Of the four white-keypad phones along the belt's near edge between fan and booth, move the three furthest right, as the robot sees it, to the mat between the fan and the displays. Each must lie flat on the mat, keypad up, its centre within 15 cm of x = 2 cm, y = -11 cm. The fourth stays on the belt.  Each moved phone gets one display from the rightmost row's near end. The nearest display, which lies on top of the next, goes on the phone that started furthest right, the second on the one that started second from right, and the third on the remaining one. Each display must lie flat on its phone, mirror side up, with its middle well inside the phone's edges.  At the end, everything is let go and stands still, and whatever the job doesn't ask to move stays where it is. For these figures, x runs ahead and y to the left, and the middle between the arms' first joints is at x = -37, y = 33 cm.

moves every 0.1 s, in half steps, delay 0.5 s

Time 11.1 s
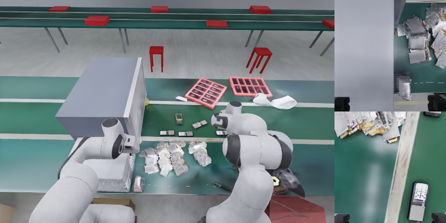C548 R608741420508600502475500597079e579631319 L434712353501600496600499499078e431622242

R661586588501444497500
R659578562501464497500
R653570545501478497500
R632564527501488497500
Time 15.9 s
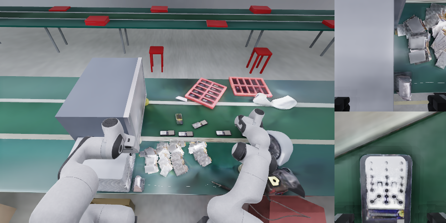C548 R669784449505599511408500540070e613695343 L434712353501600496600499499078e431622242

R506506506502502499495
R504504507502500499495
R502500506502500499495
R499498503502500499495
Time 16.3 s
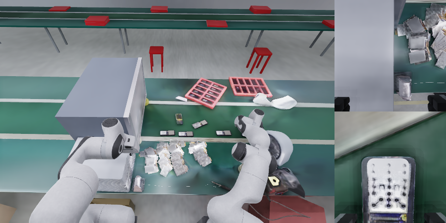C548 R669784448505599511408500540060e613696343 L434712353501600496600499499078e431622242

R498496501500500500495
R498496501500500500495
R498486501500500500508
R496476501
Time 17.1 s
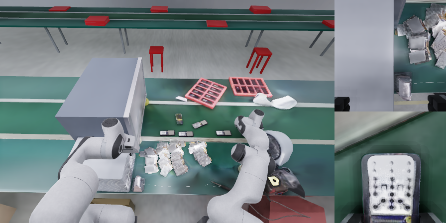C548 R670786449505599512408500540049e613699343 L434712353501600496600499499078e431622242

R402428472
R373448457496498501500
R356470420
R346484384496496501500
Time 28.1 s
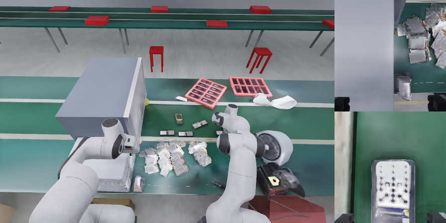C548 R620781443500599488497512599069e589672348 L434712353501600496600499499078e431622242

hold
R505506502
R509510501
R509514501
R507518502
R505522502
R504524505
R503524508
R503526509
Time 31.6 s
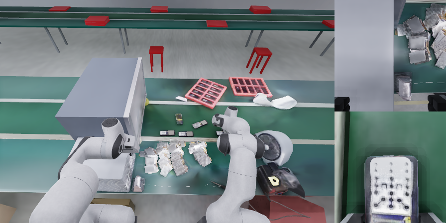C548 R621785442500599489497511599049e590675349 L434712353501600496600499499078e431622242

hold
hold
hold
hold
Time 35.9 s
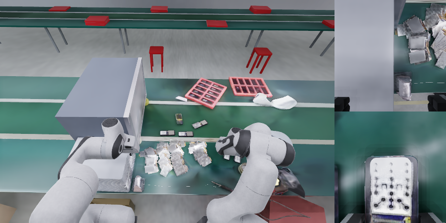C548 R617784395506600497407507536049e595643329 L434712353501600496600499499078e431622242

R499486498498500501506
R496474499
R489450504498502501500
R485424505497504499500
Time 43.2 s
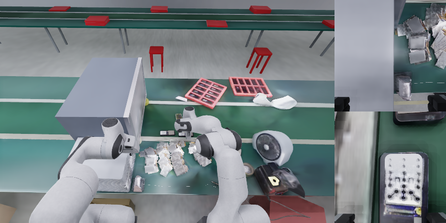C548 R539783437501599488495512599069e559665346 L434712353501600496600499499078e431622242

R498506507
R499506504
R499506504
R499506504500500500495
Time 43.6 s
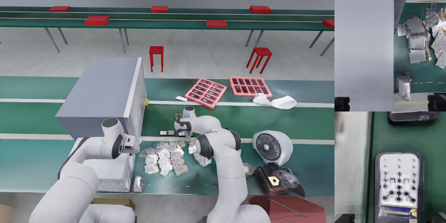C548 R539784438500599488495512599068e559666347 L434712353501600496600499499078e431622242

R499506504500500500495
R499506504500500500495
R500506500500500500495
R501502497500500500495
R501502497500500500495
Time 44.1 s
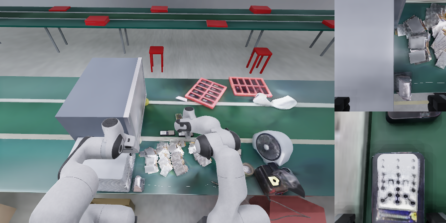C548 R538785438500599488495512599067e559667347 L434712353501600496600499499078e431622242

R500500494500500500495
R501500496500500500495
R501500496500500500495
R500500494499500498508
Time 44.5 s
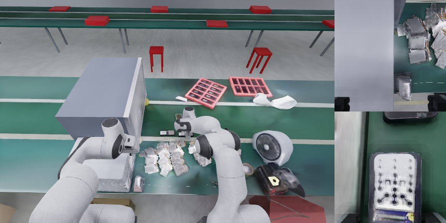C548 R538785439500599489495511599054e559668347 L434712353501600496600499499078e431622242

R500500494
R500500494
R500500494
R500500494
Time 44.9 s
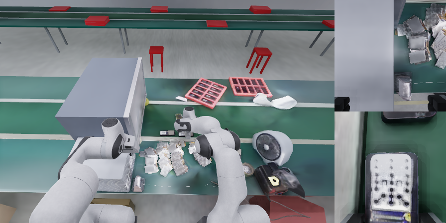C548 R538785439500599489495511599049e559668348 L434712353501600496600499499078e431622242

R501490496
R501478496
R506452492499498498500
R511426488499494498500
R528398476500484500500
R545374459499476498500
R574374432497464499500
R597384407499454496500
R618412383498440494500
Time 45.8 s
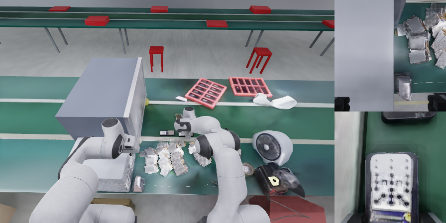C548 R538785439500599489495511599049e560667347 L434712353501600496600499499078e431622242

R632438368500432494500
R638458360502426493500
R641468356502424495500
R639470357502422495500
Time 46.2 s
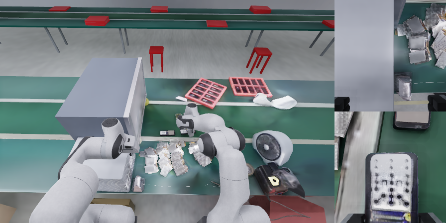C548 R543774439499600491482509598049e563660344 L434712353501600496600499499078e431622242

R636468360502422495500
R626472368503426497500
R618476375505430496500
R598492390505440496500
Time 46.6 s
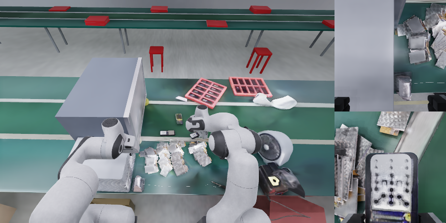C548 R562768426502600490451509587049e572646336 L434712353501600496600499499078e431622242

R581508402502448495500
R554524422502460495500
R534534440501470496500
R515538459501480497500
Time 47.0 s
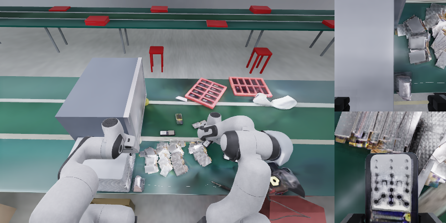C548 R582769411504600493422508562049e581638328 L434712353501600496600499499078e431622242

R507544472501488497500
R505538479501492497500
R507530483501494497500
R507520485501496496500
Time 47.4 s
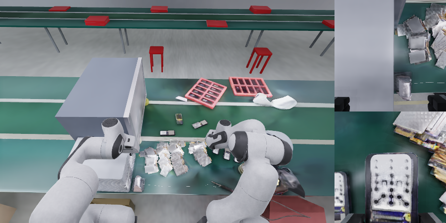C548 R595772400505600496409506541049e587636325 L434712353501600496600499499078e431622242

R509510489502496495500
R509506490502496493500
R509506490502496493500
R507506489500498494500
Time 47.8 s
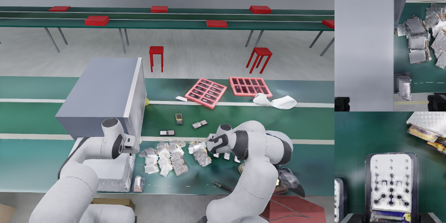C548 R596779397504600496407505537049e589639327 L434712353501600496600499499078e431622242

R505508490
R505504490
R504500492502498493500
R504498494502498493500
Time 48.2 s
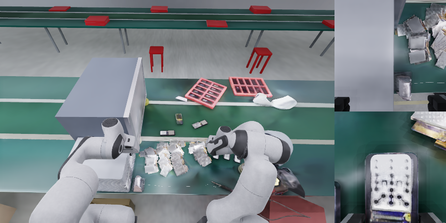C548 R596782396504600497407505536049e590640328 L434712353501600496600499499078e431622242

R504498494502498493500
R504498492
R504498492
R504498492
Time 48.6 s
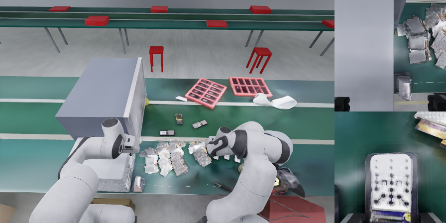C548 R596783396504600496407505536049e590641329 L434712353501600496600499499078e431622242

R504498492
R501498491
R501496491
R501496491
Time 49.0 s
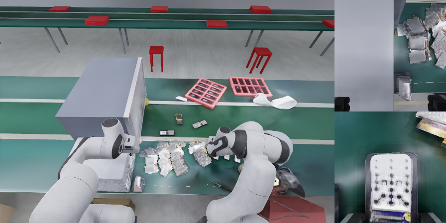C548 R596784396505600497406506535049e590641329 L434712353501600496600499499078e431622242

R501496491
R501496491
R500496494498502501514
R501494496498502501510
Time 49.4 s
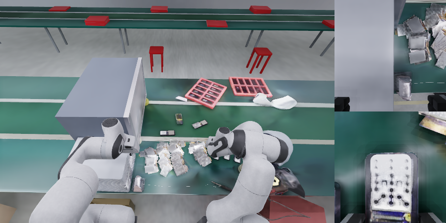C548 R597784396507600497406507534049e589641330 L434712353501600496600499499078e431622242

R501484496498502501506
R499474498
R492452494499506503500
R486430490499510504500
R468418475500522506500
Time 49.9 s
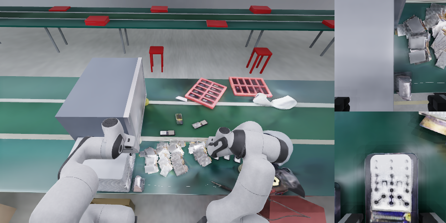C548 R597784396507600498406507535053e589641330 L434712353501600496600499499078e431622242

R452412457500534506500
R432428439498548507460
R418446427498556507460
R407464420498562507460
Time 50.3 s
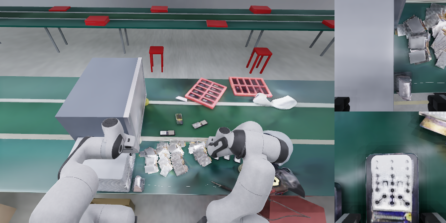C548 R597783396507600498407507535057e589640329 L434712353501600496600499499078e431622242

R402474419501564508478
R407478426503562508500
R418480433504558507500
R439484447504546505500
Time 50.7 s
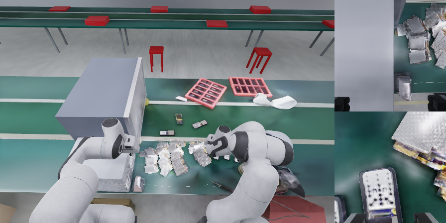C548 R591775393505600499414504551033e586635323 L434712353501600496600499499078e431622242

R456488458503536503500
R476496472501524502500
R490504484501516502500
R497504492501510502500
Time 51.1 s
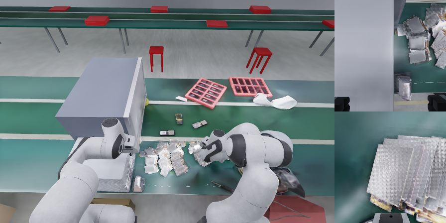C548 R577774383501600498433502574000e580630318 L434712353501600496600499499078e431622242

R499506498501506502500
R497506499
R496504499
R496504499
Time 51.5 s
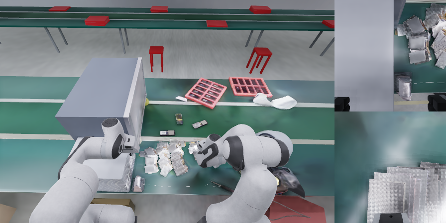C548 R570775377500600499446501584000e576629317 L434712353501600496600499499078e431622242

R494504502
R496504501
R496504501
R496504501
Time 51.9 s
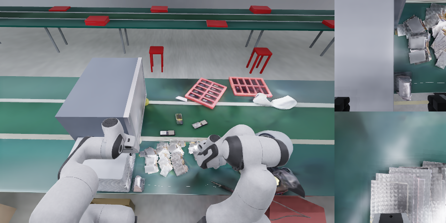C548 R571775376500600500448500586000e576629317 L434712353501600496600499499078e431622242

R496504501
R496502501
hold
hold
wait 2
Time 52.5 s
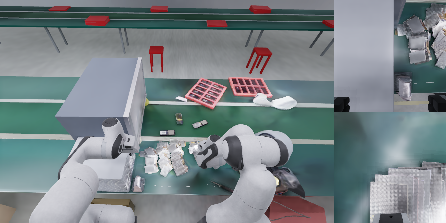C548 R570775376500600500450500587000e576629317 L434712353501600496600499499078e431622242

R499504511
R496510520500502500500
R496512520
R498514518
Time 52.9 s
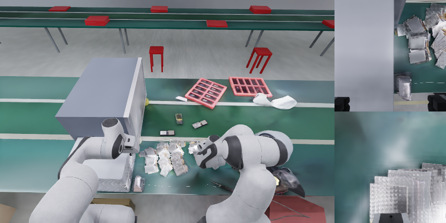C548 R570775376499600499450500586000e576629317 L434712353501600496600499499078e431622242

R497516510
R499516503
R499514503
R501512504
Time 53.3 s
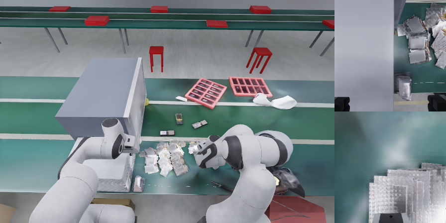C548 R570775376499600500449500586000e576629318 L434712353501600496600499499078e431622242

R501510504
R501510504
R501510504
R501510504
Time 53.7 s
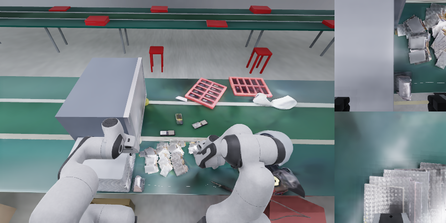C548 R569777377499600500449500586000e576631320 L434712353501600496600499499078e431622242

R501510504
R501508504
R501508504
R501508504
R504508499
R506508492
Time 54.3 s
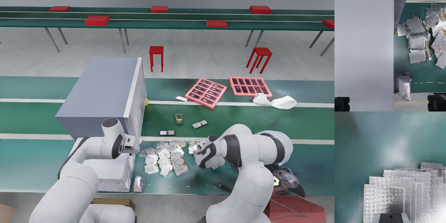C548 R569778377499600500449500586000e576631320 L434712353501600496600499499078e431622242

R509510484
R512512479
R516516471
R516518467
R515520463
R513518464
R512520462
R512520460
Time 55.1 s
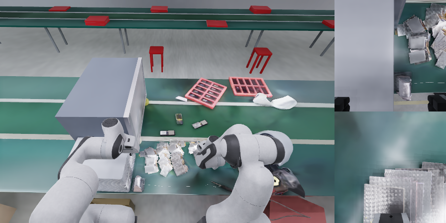C548 R570778376499600500449499586000e576631320 L434712353501600496600499499078e431622242

R511522458
R513524458
R513524458495496498500
R512524456495496498500
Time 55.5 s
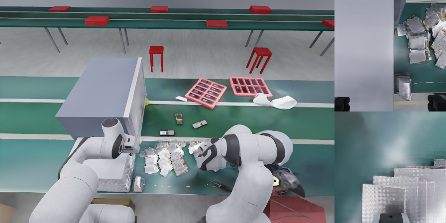C548 R572780374499600501451499587000e576631321 L434712353501600496600499499078e431622242

R512524456496496499500
R512524454496496499500
R512522454496496499500
R512518454496494499500
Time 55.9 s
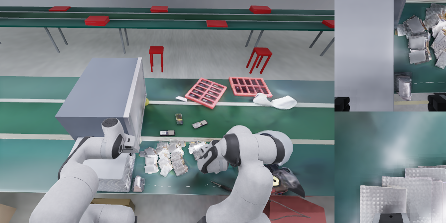C548 R573781371499600501452498588000e576632321 L434712353501600496600499499078e431622242

R512516454496494499500
R510512454496494499500
R510510454496496499500
R508508457496496499500
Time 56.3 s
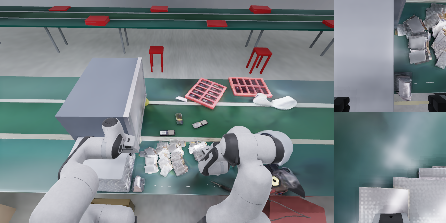C548 R575782368499600502452498588000e576632322 L434712353501600496600499499078e431622242

R508506457496496499500
R509502459498494501500
R510502454496494499500
R512504449496496499500
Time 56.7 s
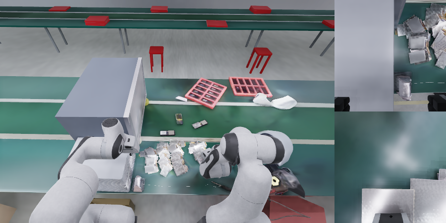C548 R577784364500600501452499588000e577633322 L434712353501600496600499499078e431622242

R515504446494496500500
R516504442494496500500
R516504437492496501500
R518504435492496501500
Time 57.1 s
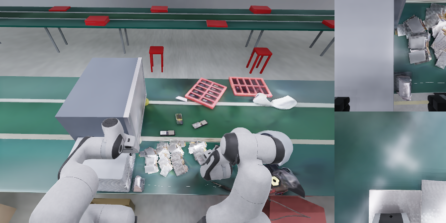C548 R577784362500600502452498588000e577633322 L434712353501600496600499499078e431622242

R519504432491496499500
R518504430489496499500
R515502433489496499500
R514502436490496501500
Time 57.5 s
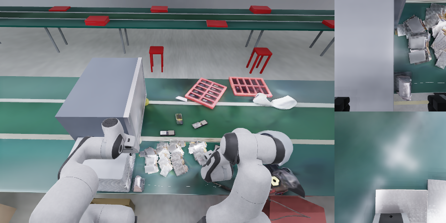C548 R578784361500600503452497587000e577633322 L434712353501600496600499499078e431622242

R513502434490496501500
R513502434490498501500
R512502437489498499500
R511502439487498500500
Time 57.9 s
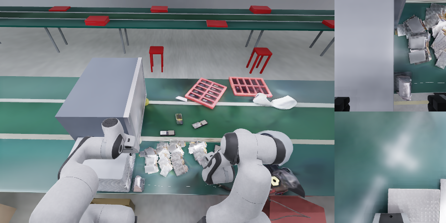C548 R580784358500600504451496587000e577633322 L434712353501600496600499499078e431622242

R508502442487496500500
R506502445487496500500
R506502445490496501500
R505502447490496501500
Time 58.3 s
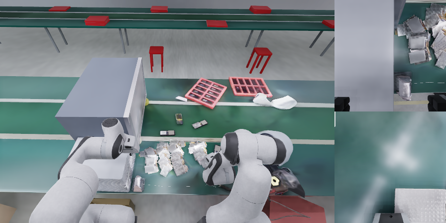C548 R581784357500600505451496587000e578633322 L434712353501600496600499499078e431622242

R505500447490496501500
R505502447488498502500
R505502447488498502500
R504494473488498502500
R499486498488498502500
R497474503487498500500
R494462508489498499500
R488460521
R484458529497500499500
R483464536
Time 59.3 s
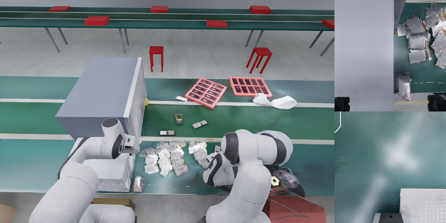C548 R581784356500600504451496587000e578632322 L434712353501600496600499499078e431622242

R481470536497506499500
R482478534497506499500
R484484529497506499500
R492492520
